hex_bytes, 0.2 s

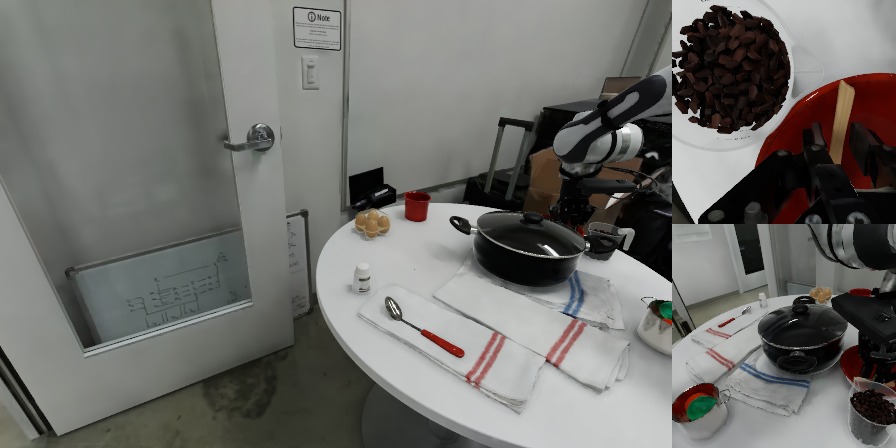R 679 456 835, 1 98 -20, -100 0 -6, 22. Camera 500, 1 46 89, 100 -1 0

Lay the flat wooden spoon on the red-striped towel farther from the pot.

80080080080780880CFE8
